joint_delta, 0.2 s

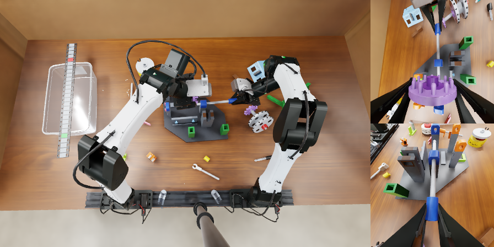R joints -8 125 99 -80 -43 -108, 376 -181 104, -12 71 -70, 99 10 -6, 20. L joints -28 105 94 -53 18 57, 363 -10 193, 22 -48 -85, -97 -6 -22, 72. Camera 29 18 894, 30 0 -95, -1 -100 -1

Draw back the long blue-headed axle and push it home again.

R464505516489534469480 L500500500500500500459
